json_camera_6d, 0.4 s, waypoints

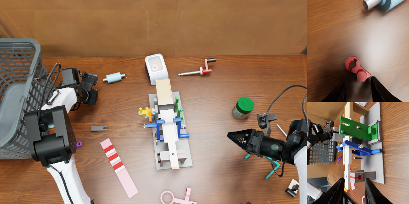R 259 114 694, -75 -18 63, 54 37 75, 27. L -278 -26 982, 13 1 99, 97 20 -13, 30. Camera 866, -1 -48 -88
{"right": {"position": [0.259, 0.114, 0.694], "rotation": [0.369, -0.911, 0.184, 0.545, 0.372, 0.751], "gripper": 0.027}, "left": {"position": [-0.278, -0.026, 0.982], "rotation": [0.202, -0.979, -0.015, 0.971, 0.203, -0.125], "gripper": 0.030}}

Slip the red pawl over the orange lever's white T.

{"right": {"position": [0.259, 0.114, 0.694], "rotation": [0.368, -0.912, 0.183, 0.545, 0.371, 0.752], "gripper": 0.027}, "left": {"position": [-0.275, -0.036, 0.981], "rotation": [0.206, -0.978, -0.036, 0.971, 0.209, -0.120], "gripper": 0.030}}
